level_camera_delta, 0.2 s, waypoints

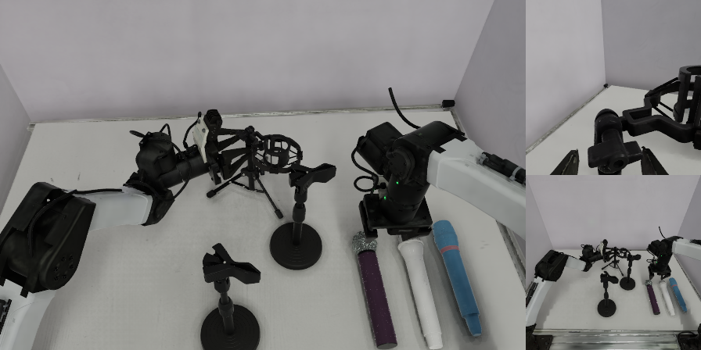R 219 720 442, 0 100 4, -100 0 -5, 62. L -40 689 643, 90 -5 44, 44 2 -90, 49. Camera 861, 0 78 63, 100 0 0

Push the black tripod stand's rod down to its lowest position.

R500500500499501500501 L504501503499497501458
